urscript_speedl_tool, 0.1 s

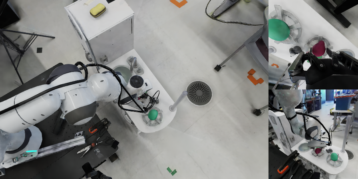R 19 1320 386, 2 100 7, -93 -1 37, 64. Camera 1366, 0 95 31, 100 0 0

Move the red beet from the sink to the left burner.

speedl(in_tool([-0.003, 0.002, 0.000, -0.03, 0.00, -0.04]), a=5)
rq_move(32)
